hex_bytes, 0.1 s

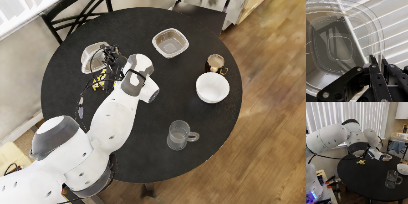R -229 850 707, -68 3 74, 27 -92 28, 9. Camera 1076, 0 89 45, 100 0 0

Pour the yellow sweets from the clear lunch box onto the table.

8297E07A08E57C480EE51
